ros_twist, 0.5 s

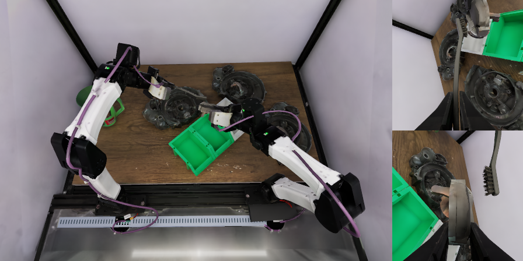R 294 -105 229, 68 62 -40, 63 -20 75, 22. L 371 62 299, 21 -79 -58, -62 35 -70, 6. Camera -141 -13 916, 46 -1 -89, -6 -100 -2

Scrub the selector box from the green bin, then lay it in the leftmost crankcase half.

right_twist: {linear: {x: 0.002, y: -0.002, z: 0.000}, angular: {x: -0.01, y: 0.00, z: -0.01}}
right_gripper: {position: 0.000}
left_twist: {linear: {x: -0.036, y: 0.014, z: -0.038}, angular: {x: 0.00, y: -0.06, z: 0.03}}
left_gripper: {position: 0.000}
